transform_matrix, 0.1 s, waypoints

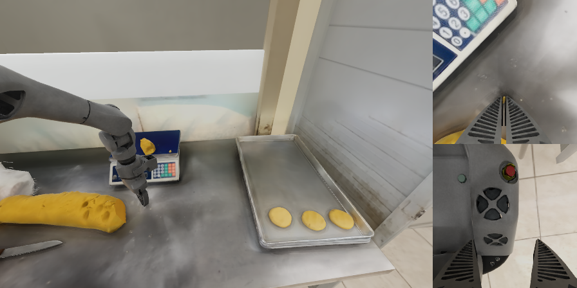R -23 -230 -401, -2 0 -100, 0 -100 0, 119. L 510 323 14, -1 0 -100, -62 -78 0, 5. Base. Camera 55 23 648, 81 -1 -59, -1 -100 0
right matrix: 1.000 0.001 -0.022 -0.023 0.001 -1.000 0.005 -0.230 -0.022 -0.005 -1.000 -0.401; gripper: 0.119
left matrix: 0.781 -0.624 -0.006 0.510 -0.624 -0.781 0.000 0.323 -0.005 0.004 -1.000 0.014; gripper: 0.005
base: 0.000 0.000 0.000

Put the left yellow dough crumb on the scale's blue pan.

right matrix: 1.000 0.001 -0.018 -0.022 0.001 -1.000 0.000 -0.229 -0.018 0.000 -1.000 -0.402
left matrix: 0.781 -0.624 -0.004 0.510 -0.624 -0.781 0.003 0.323 -0.005 0.000 -1.000 0.024; gripper: 0.003
